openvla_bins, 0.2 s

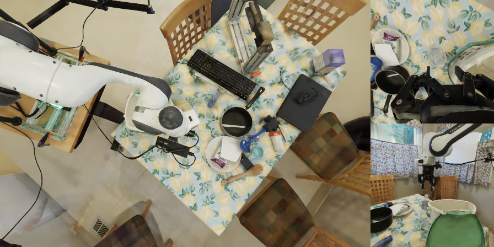R -23 42 824, 6 17 98, -94 -31 11, 61. Camera 1086, 0 -15 -99

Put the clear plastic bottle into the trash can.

129 129 136 128 131 128 184
